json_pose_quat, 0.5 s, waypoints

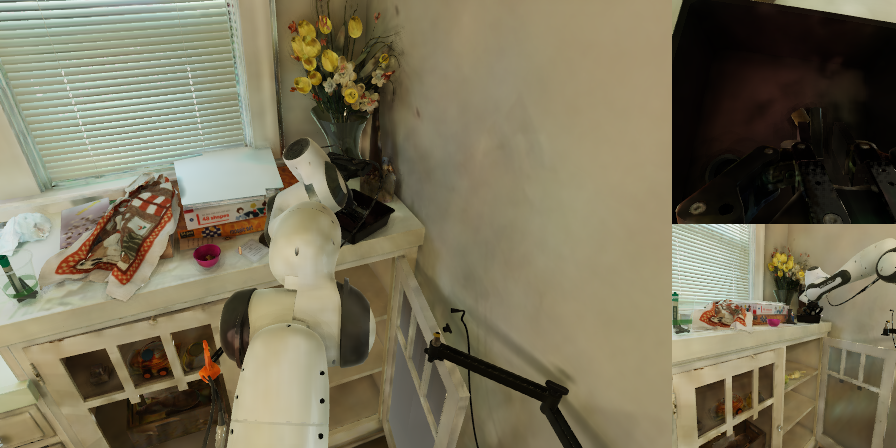R 658 -612 32, 8 -57 -82, -96 -26 9, 23. Camera -123 -2 718, 67 -46 -58, -57 -82 0
{"arm": {"position": [0.658, -0.612, 0.032], "rotation": [0.215, 0.765, -0.569, 0.212], "gripper": 0.023}}

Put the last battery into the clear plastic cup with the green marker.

{"arm": {"position": [0.657, -0.614, 0.018], "rotation": [0.216, 0.759, -0.574, 0.216]}}
